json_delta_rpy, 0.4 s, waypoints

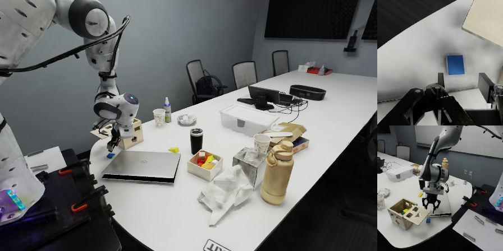R 374 292 77, -22 47 -86, 80 59 12, 49. Camera 128 -653 639, 56 70 -44, 77 -63 -1

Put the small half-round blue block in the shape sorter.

{"arm": {"position": {"x": -12.9, "y": 28.0, "z": -49.8}, "rotation": {"roll": 0.0, "pitch": -0.1, "yaw": 0.5}}}
